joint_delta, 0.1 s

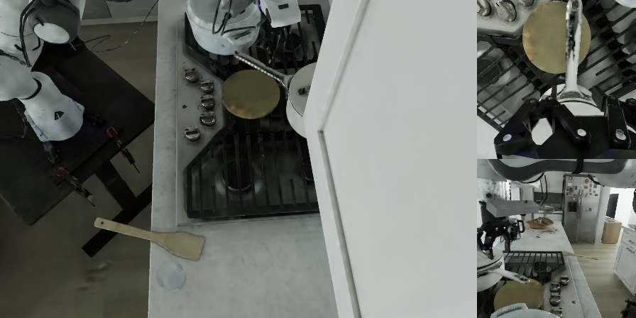R joints 31 32 13 -60 -9 95 33, 567 455 223, 6 2 -100, -16 99 1, 56. Camera 961 -126 983, -31 34 -89, 75 66 -1

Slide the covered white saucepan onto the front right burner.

R507533501553495470476500
